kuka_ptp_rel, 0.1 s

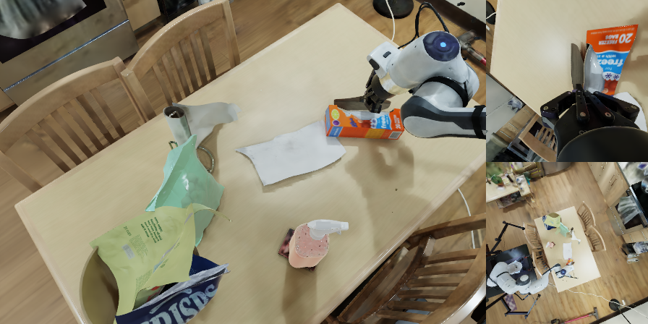R joints -45 70 32 -72 -55 149 -38, 756 -284 81, 31 -12 -94, -64 70 -30, 0. Camera 499 395 918, 35 -29 -89, -64 -77 0

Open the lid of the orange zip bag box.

PTP_REL {A1 -0.09, A2 -0.01, A3 0.09, A4 -0.09, A5 0.08, A6 0.00, A7 -0.07}
